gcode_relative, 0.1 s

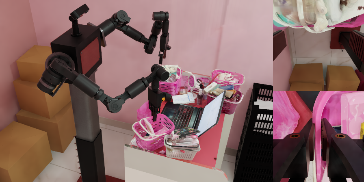R 473 -79 125, 0 0 -100, 79 -61 0, 7. L 365 465 232, -3 -1 -100, 1 -100 1, 86. Camera 869 -1471 1321, -29 77 -56, 94 35 0

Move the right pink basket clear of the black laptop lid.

T1 G91 G1 X0.4 Y-0.1 Z0.3 A0.0 B0.0 C0.0 S0.0
